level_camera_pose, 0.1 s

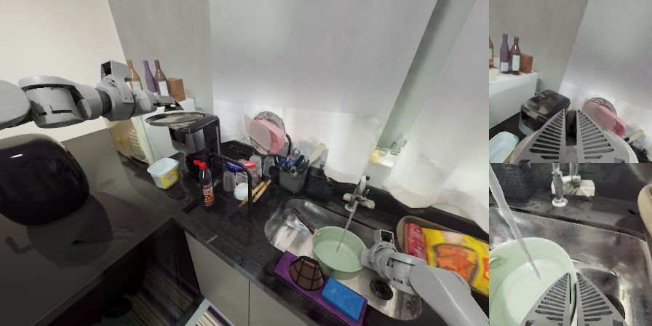R 474 739 473, 23 74 63, 94 0 -34, 9. L -258 188 674, 29 27 92, 94 -27 -21, 16. Base. Camera 894, 0 54 84, 100 1 0
R619685368523574563594500466009 L435547419529527592594473479016 B500500500

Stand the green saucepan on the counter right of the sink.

R619684368523574564594501466000 L435547419528527592594473479000
